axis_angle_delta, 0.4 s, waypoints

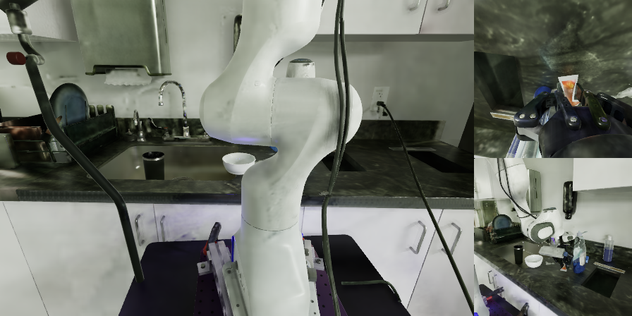R 438 -181 41, 26 -11 -96, 3 99 -10, 33. Camera -390 86 359, 93 -6 -36, -6 -100 0

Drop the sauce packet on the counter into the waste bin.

position: -3.2 0.4 7.3; rotation: 0.11 -0.43 -0.90 0.6; gripper: 0.0
